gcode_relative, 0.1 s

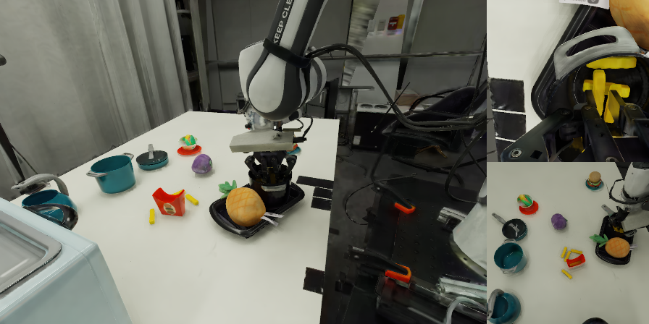R 438 8 50, -12 -3 -99, 95 30 -12, 21. Camera 183 480 407, 53 -71 -47, -82 -57 -6

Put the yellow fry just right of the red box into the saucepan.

G91 G1 X2.8 Y1.1 Z22.3 A0.8 B0.0 C1.6 S20.8
